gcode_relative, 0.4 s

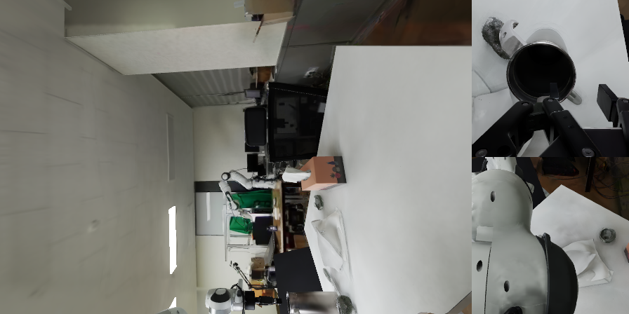R 449 479 269, -1 0 -100, 26 97 -1, 42. Camera 95 -612 385, 82 57 8, 5 7 -100

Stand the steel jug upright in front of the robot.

G91 G1 X-3.9 Y0.2 Z-26.7 A0.0 B0.0 C0.0 S42.2
